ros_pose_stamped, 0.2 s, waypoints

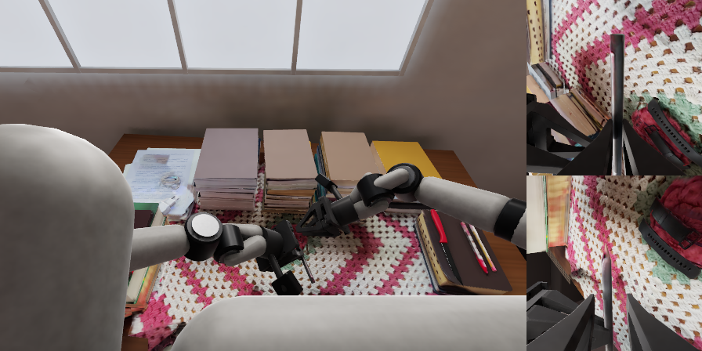R 399 -38 137, -3 78 -63, 19 -61 -77, 26. L 345 -21 126, 19 -67 -71, -20 69 -70, 8. Base. Camera 61 61 672, 69 0 -72, 0 -100 0
right_pose: {position: {x: 0.3989, y: -0.0377, z: 0.1374}, orientation: {x: -0.898, y: -0.092, z: -0.026, w: 0.429}}
right_gripper: {position: 0.0256}
left_pose: {position: {x: 0.3448, y: -0.0210, z: 0.1264}, orientation: {x: -0.131, y: 0.917, z: -0.374, w: 0.049}}
left_gripper: {position: 0.0076}
base: {forward: 0.0000, left: 0.0000, turn_left: 0.000}

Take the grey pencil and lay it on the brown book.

right_pose: {position: {x: 0.4000, y: -0.0313, z: 0.1338}, orientation: {x: -0.898, y: -0.088, z: -0.027, w: 0.430}}
right_gripper: {position: 0.0274}
left_pose: {position: {x: 0.3447, y: -0.0210, z: 0.1263}, orientation: {x: -0.131, y: 0.917, z: -0.374, w: 0.049}}
left_gripper: {position: 0.0000}
